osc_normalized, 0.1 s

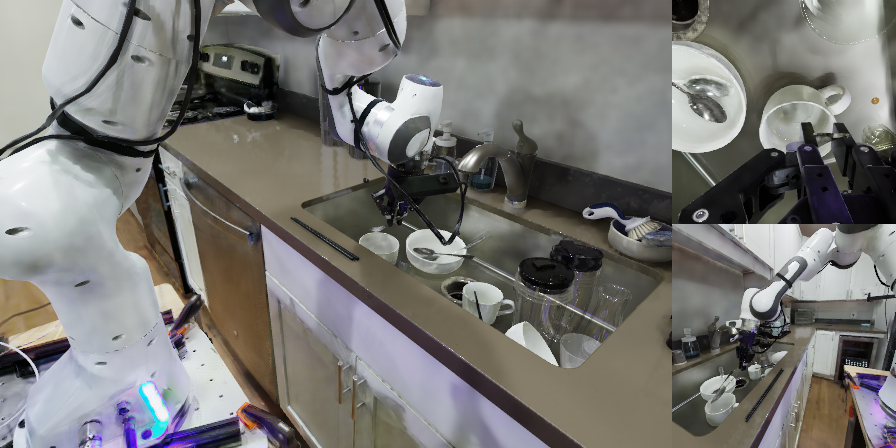R 609 89 14, 9 24 -97, -93 37 0, 19. Camera -17 -506 467, 53 70 -48, 79 -61 -1

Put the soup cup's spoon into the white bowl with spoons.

[0.034, -0.010, -0.026, 0.019, -0.013, -0.144, 1.00]
